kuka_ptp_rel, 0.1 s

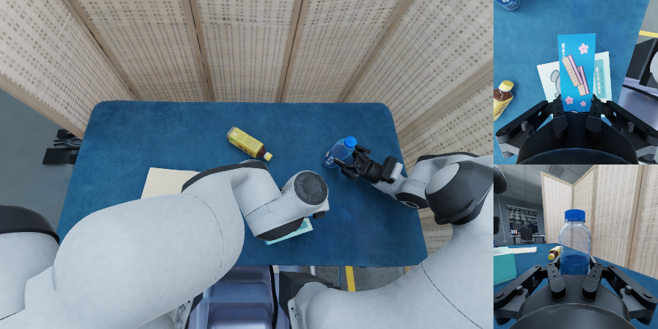R joints -34 47 -7 -115 84 79 151, 522 -348 100, 49 87 6, 87 -49 2, 59. L joints -10 6 -42 -144 9 149 -25, 283 -124 123, 1 -1 -100, -98 -20 -1, 45. Camera 163 -1 857, 36 1 -93, 6 -100 1

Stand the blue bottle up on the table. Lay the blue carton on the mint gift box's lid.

R: PTP_REL {A1 -0.05, A2 -0.01, A3 0.01, A4 -0.02, A5 -0.05, A6 -0.01, A7 -0.01}
R: GRIP(19.5)
L: GRIP(5.3)
